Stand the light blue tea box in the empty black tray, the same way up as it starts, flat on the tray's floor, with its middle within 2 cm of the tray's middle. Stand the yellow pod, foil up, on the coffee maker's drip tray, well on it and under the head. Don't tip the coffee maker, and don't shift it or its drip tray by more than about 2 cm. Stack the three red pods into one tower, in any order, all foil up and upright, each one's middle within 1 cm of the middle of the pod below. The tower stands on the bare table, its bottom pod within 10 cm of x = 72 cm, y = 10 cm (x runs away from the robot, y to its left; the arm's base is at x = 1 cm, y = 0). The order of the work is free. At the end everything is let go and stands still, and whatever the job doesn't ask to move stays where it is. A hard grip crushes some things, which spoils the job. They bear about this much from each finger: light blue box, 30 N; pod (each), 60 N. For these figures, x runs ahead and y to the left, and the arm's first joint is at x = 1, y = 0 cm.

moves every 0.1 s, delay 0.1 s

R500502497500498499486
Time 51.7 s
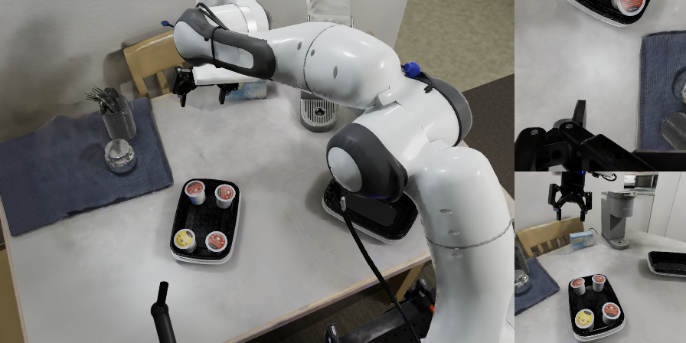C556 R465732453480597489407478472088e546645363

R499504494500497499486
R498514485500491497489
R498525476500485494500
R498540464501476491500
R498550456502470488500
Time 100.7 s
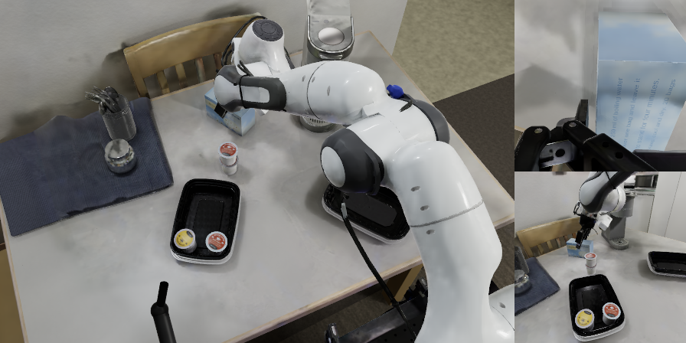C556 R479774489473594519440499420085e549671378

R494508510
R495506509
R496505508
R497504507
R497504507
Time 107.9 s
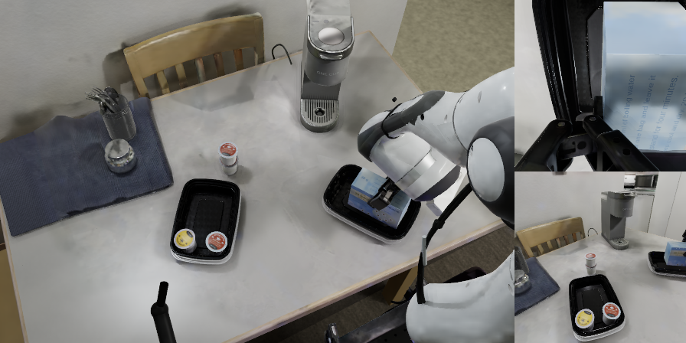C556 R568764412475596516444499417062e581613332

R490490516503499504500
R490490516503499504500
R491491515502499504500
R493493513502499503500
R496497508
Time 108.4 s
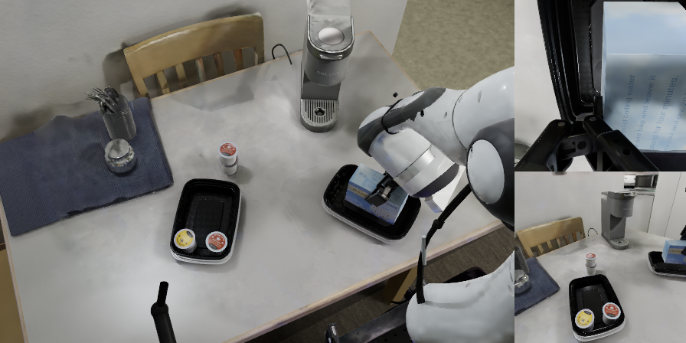C556 R566762414473595518445500417062e581613331

R498500504
R499502500
R500503499
R500503499
R500503499
R500503499
R500502500
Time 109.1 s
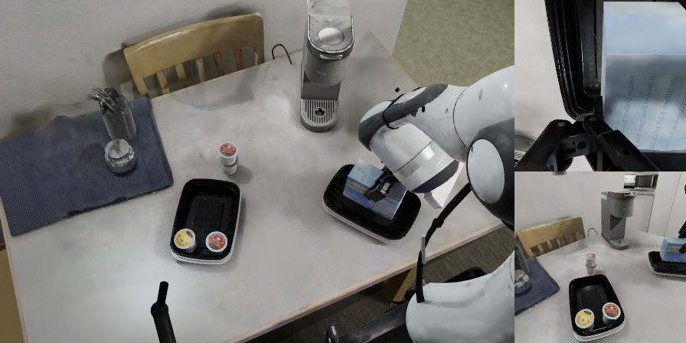C556 R565761416472594519445500416062e581613331

hold
hold
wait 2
R501509502
R501517502
R501522502
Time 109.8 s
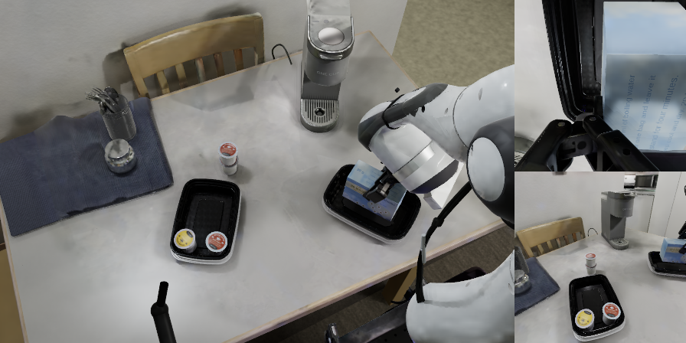C556 R565762415471594518445500416061e581614333

R500523503
R499521503
R499517504
R500514504
R500512504
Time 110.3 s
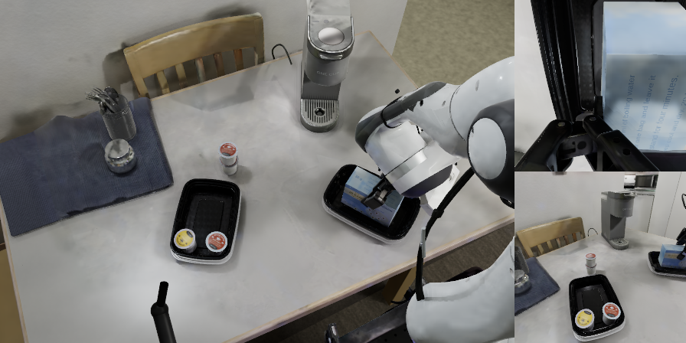C556 R565769415471594518445499416061e584616340

R501511503
R501511503
R501508502
R501505502
R501503502
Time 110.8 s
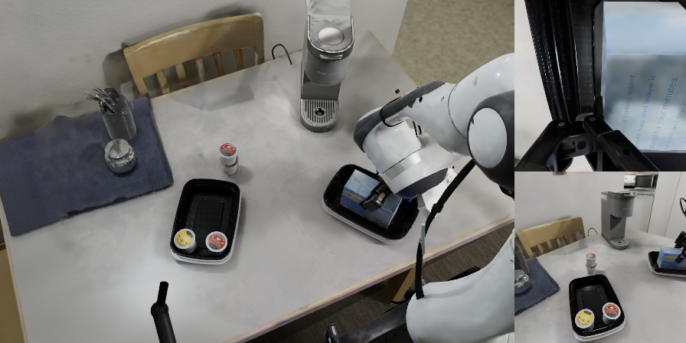C556 R565773416471594518445499416061e586618345

R501501502
R502500502
R502500501
hold
hold
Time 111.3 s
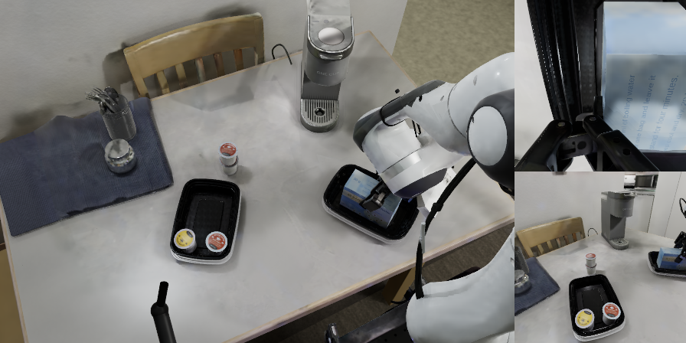C556 R565773416472594518445500416061e586619345

hold
hold
R500502500
R500503500
R500503500
R500502500
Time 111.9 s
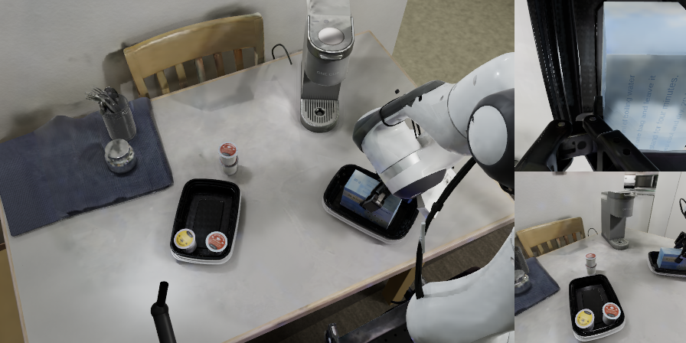C556 R565774416472594519445500417061e586619346

R500502500499499500523
R500502500499499500523
R500502500499499500520
R500502500499499500510
hold
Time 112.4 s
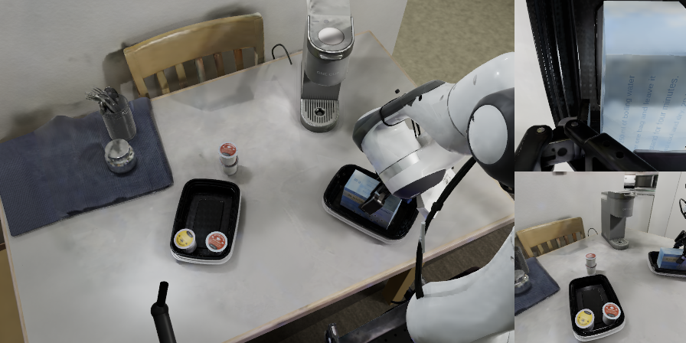C556 R565774416472594518445500416083e586619346

hold
hold
hold
R498499499
R498499499
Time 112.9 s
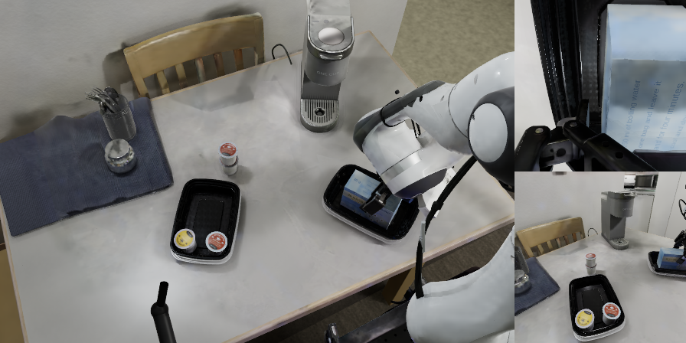C556 R566774417472594518446500416084e587620347

R498499499
R498499499
hold
hold
R501494499
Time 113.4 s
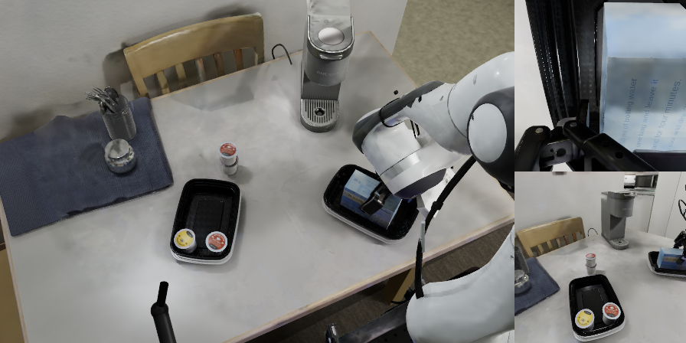C556 R565775416472594517446499416084e586620346

R503490498
R506480496
R509470494
R510465491
R510464487
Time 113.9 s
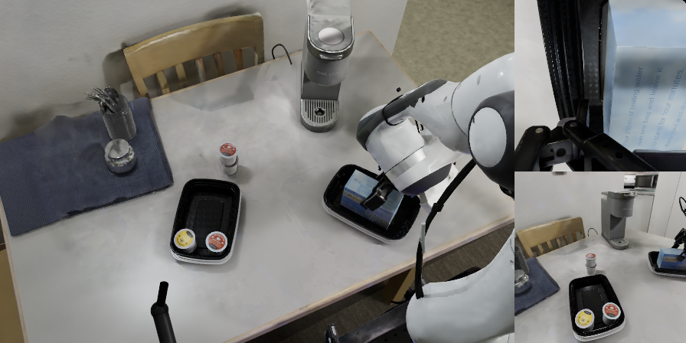C556 R566771418470594517446498416084e585618343

R497465486500499497500
R485468486500497497500
R460473485499494495490
R442478485498491494490
R427487481498488493493
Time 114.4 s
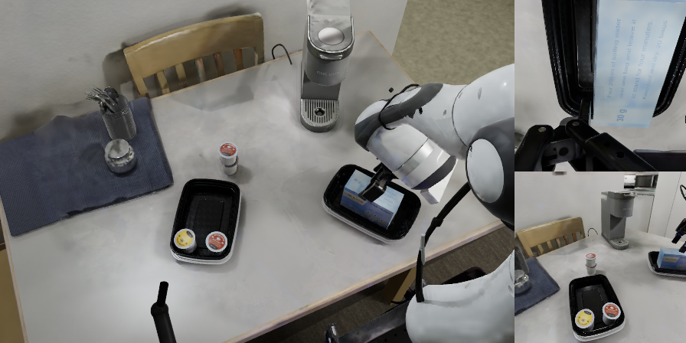C556 R560760416471595515449498414077e580613331

R421495478498487493500
R421504474498486493500
R423510475499486493500
R423515475501486494500
R421519475501487496500
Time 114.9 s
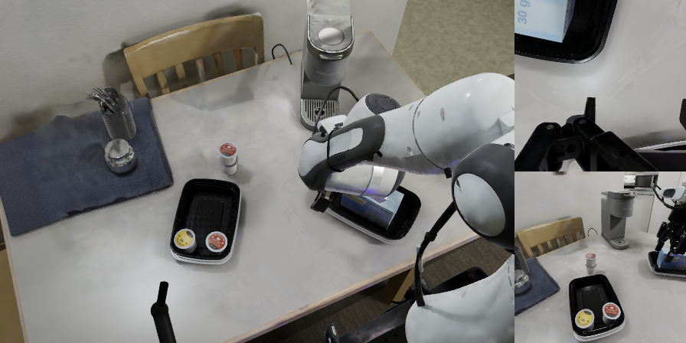C556 R530758406480598506466499406073e574613329

R419521474501487497500
R418521474501488498500
R418518476501489499500
R419517478501490499500
R424514482502491500500
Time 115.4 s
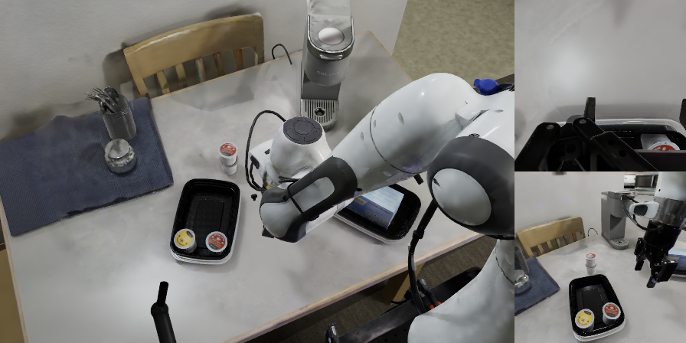C556 R501764394486599504483502401073e567617336

R430512485501493499500
R442510489501495499500
R452508493500496499500
R465507497
R475507500
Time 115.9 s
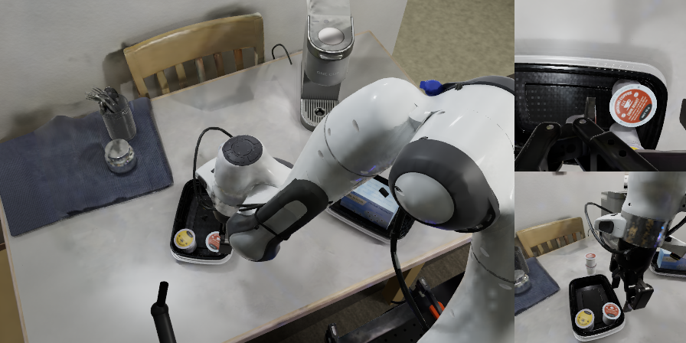C556 R478767387488599505492504400073e557622341

R485506502
R491505502
R495504501
R496503500
R496502499
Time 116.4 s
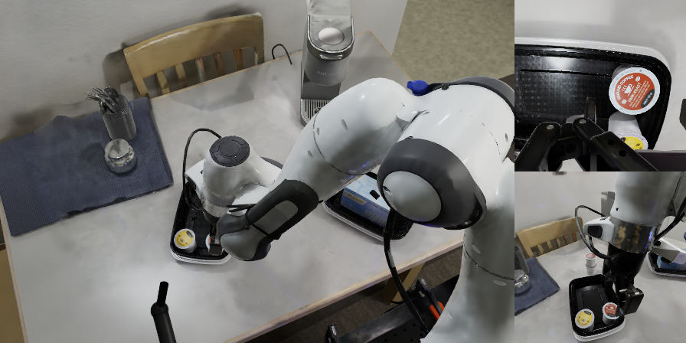C556 R474768388488599505493504400073e554624343

R497501499
R498501499
hold
hold
hold
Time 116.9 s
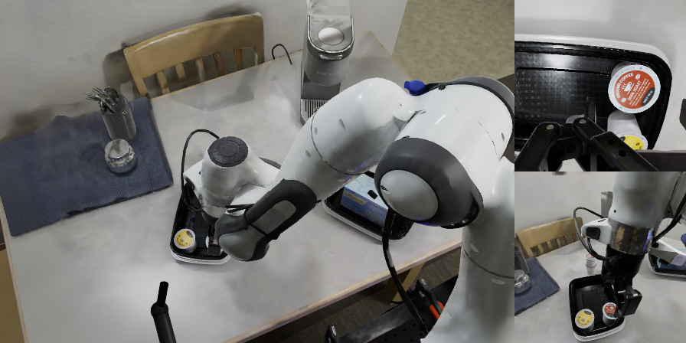C556 R473769388488599504493503400073e554625344

hold
R500506500501499500500
R500511500502499499500
R500514500
R499514500502500500500
R498513501
R498512502502501500500
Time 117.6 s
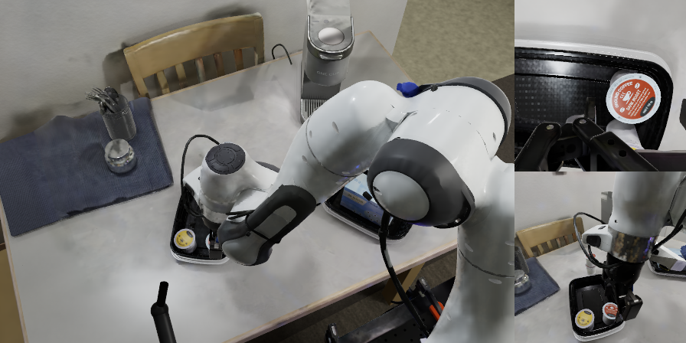C556 R474772387490599505494505400073e552626344

R497511502
R497510502
R497508502
R497505502
R498503502
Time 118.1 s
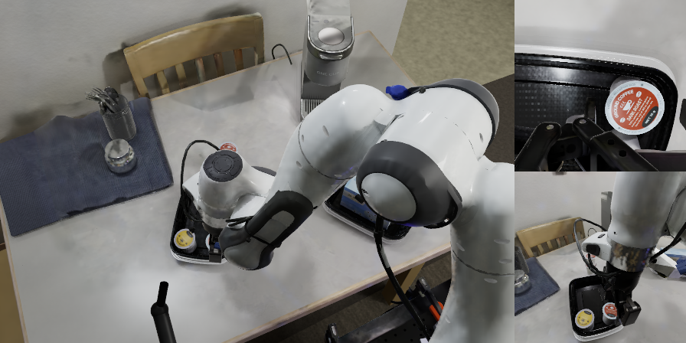C556 R474776387491599507493506400073e549628345

R498501502
R498500502
R498500502
hold
hold
